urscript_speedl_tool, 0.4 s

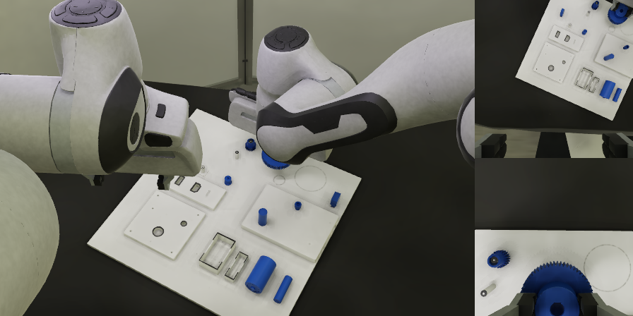R 79 882 705, 1 100 3, 88 0 -48, 33. L -146 654 469, 1 100 -1, 100 -1 -8, 78. Camera 955, 0 79 61, 100 0 0

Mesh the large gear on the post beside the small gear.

speedl(in_tool([-0.017, -0.095, 0.002, 0.00, 0.01, 0.01]), a=5) # right
rq_move(205) # right
speedl(in_tool([0.000, 0.000, 0.000, 0.00, 0.00, 0.00]), a=5) # left
rq_move(0) # left
